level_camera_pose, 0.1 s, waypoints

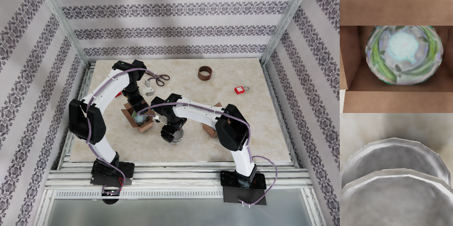R 5 847 382, 5 100 -3, 56 -1 83, 79. L -180 764 487, -2 100 -1, 59 0 -81, 92. Camera 925, -2 87 50, 100 2 0
R501712345505600497556499583079 L455691372498600499559500419092

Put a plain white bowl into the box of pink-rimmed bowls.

R511694347501600500556499583066 L455691372498600498559500419093
